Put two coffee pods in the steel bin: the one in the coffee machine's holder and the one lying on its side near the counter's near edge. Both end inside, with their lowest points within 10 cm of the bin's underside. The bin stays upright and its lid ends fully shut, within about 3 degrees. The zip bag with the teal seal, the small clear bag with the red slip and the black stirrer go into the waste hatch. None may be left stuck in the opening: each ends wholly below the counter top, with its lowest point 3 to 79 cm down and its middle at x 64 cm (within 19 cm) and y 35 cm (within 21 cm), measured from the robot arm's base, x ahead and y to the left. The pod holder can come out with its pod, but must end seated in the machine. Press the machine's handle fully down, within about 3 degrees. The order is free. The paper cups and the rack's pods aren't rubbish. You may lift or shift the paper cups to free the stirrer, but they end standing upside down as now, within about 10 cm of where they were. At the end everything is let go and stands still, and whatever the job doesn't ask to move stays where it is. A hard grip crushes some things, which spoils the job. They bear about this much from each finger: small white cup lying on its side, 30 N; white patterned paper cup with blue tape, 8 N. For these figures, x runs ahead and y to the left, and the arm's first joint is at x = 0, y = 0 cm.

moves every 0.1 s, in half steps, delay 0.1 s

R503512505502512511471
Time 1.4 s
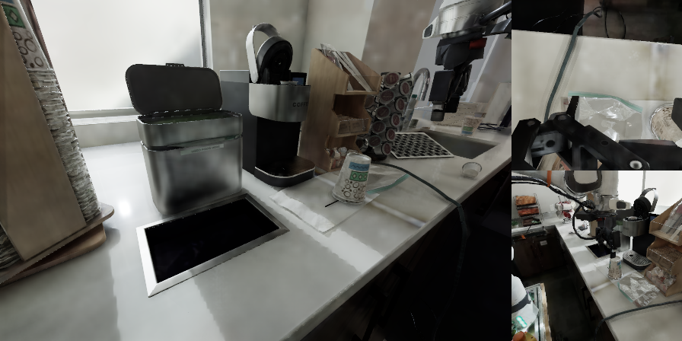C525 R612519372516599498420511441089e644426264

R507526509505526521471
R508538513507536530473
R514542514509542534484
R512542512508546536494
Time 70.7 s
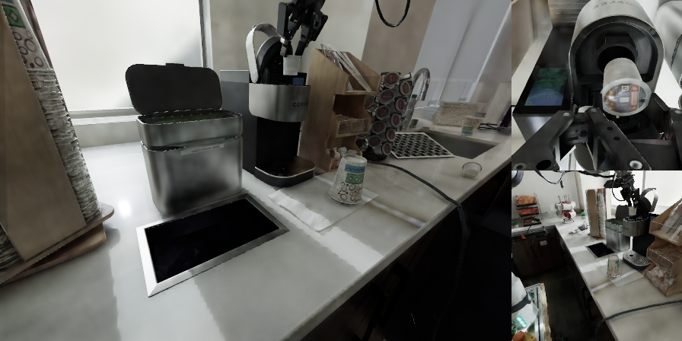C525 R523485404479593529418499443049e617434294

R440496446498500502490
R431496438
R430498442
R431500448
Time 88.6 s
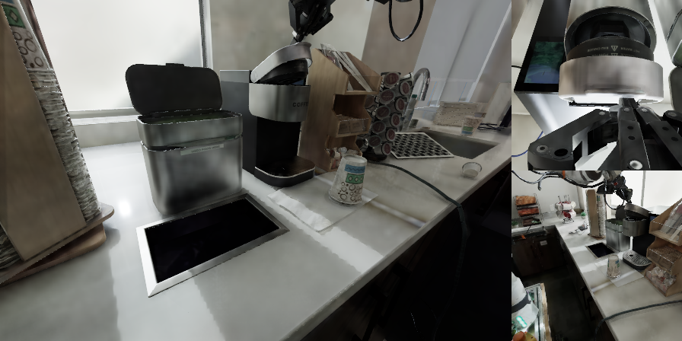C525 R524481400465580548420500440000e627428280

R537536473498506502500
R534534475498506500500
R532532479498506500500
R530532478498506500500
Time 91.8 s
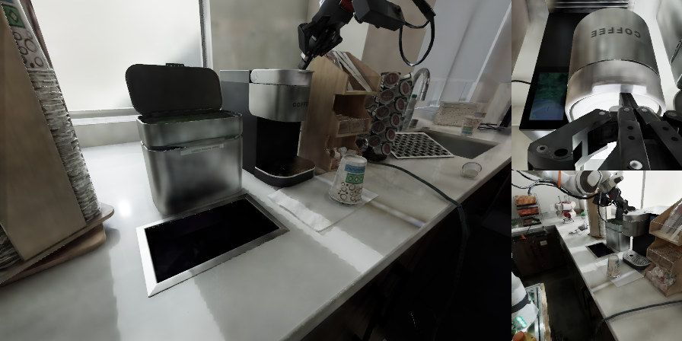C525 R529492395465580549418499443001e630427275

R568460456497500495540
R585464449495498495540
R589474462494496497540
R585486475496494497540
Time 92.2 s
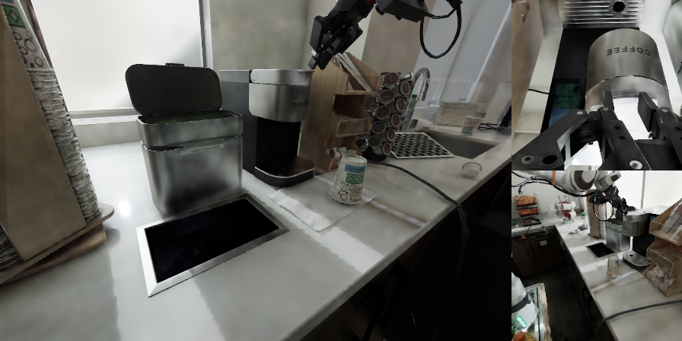C525 R539491391470583548417501445035e635426270

R580496482496492497530
R575500488496492499521
R573500489496492499511
R572498491496492499500
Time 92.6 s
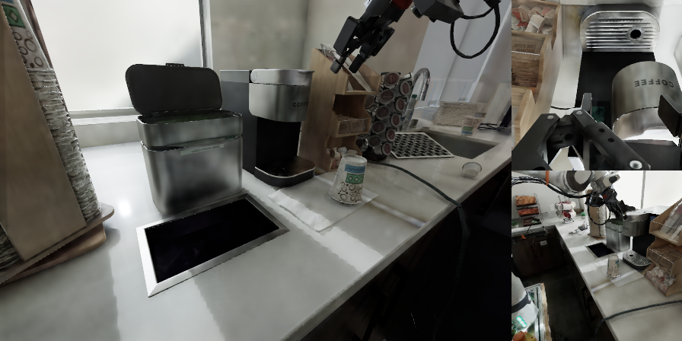C525 R554495389473586544417503444069e641425264

R572496491496492499500
R572494491496492499500
R574494496498492500500
R573494498498492500500
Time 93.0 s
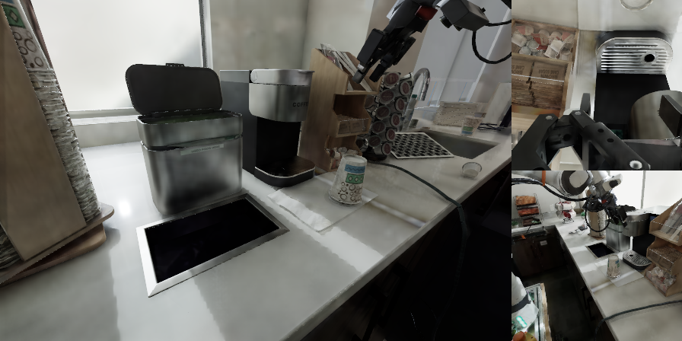C525 R566499387476588541418504443070e644426261

R575496502498492500500
R574496506498492500500
R573496510498494500500
R573496514498494500500
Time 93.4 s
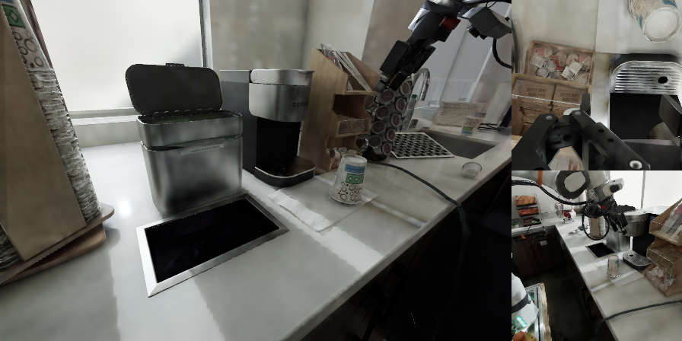C525 R582505387480591536419505442070e648426258

R572496518498494500500
R572496520498492498500
R573498524498492498500
R573498526500494498500
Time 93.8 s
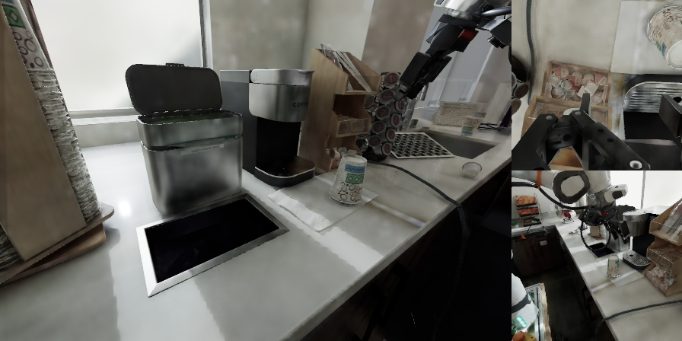C525 R594509387482593533419505441070e650426257

R574498530500494498500
R576498534500494498500
R577500539501494496500
R576502545501494494500
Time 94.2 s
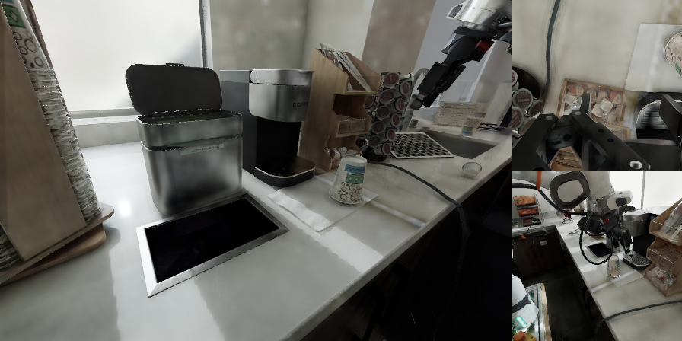C525 R608514388484594529420505440070e651427258

R575504549501494494500
R577506553499494494500
R580504557499494492500
R581502562499494492500
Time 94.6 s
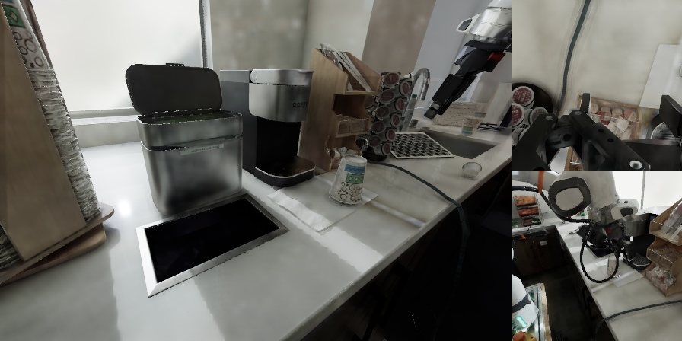C525 R620520390486596525421505440070e651426260

R580500568501494492500
R582500570501494492500
R582500570499494492500
R582500572499494492500
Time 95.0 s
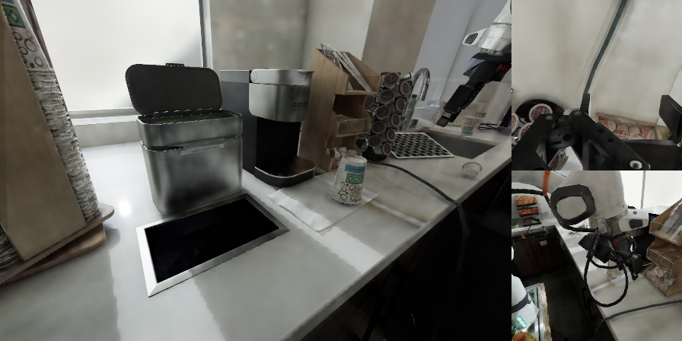C525 R633525394489597522421506438070e650426265

R581500574499494492500
R579502574499494492500
R579502574499494492500
R579504574499494494500
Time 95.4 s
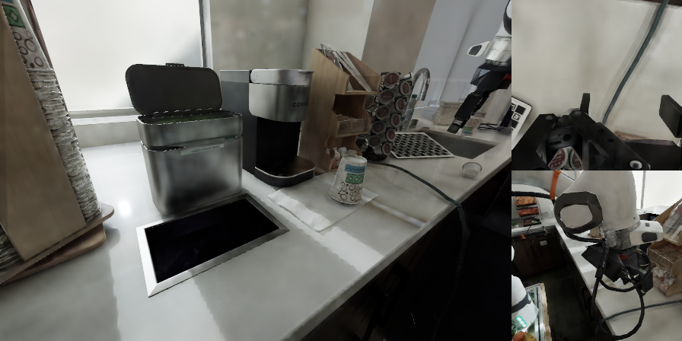C525 R646530397494598519423507437070e648426272

R581504576499496494500
R581504578499496494500
R583504578499494492500
R583504578501494492500
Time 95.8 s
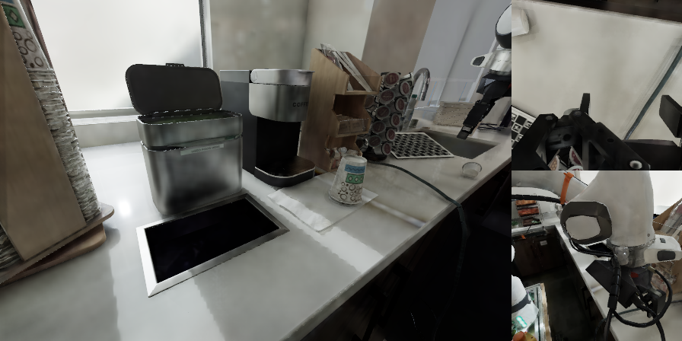C525 R659535401497599515423507437070e645427281

R582506580501494492500
R582506580499494492500
R582508580499494492500
R582508580499494492500
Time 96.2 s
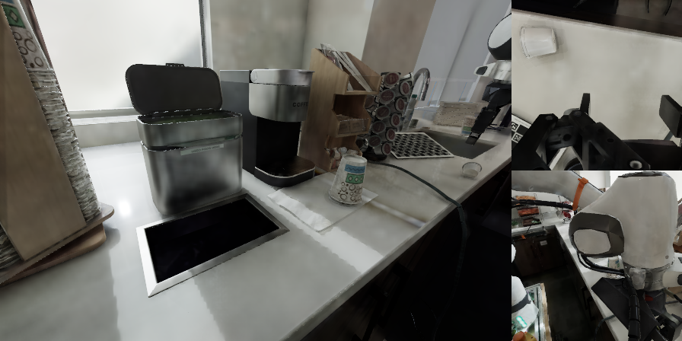C525 R671540405501599512424508436070e643430291

R584508580499494492500
R584510582499492492500
R559500574503492494500
R553498573503494494500
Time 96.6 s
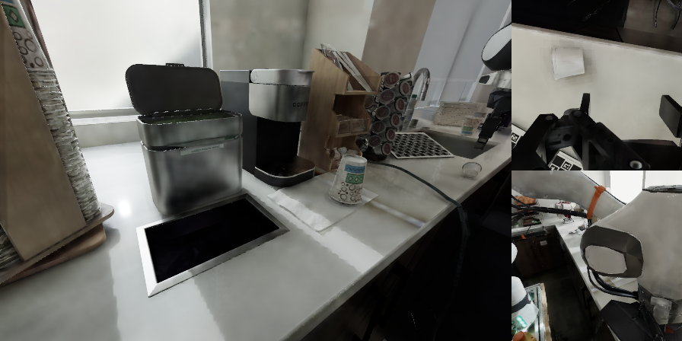C525 R684545409504600508424508435070e641434301

R545496570503494496500
R545494570503494496500
R532490564505492497500
R528490563507492497500
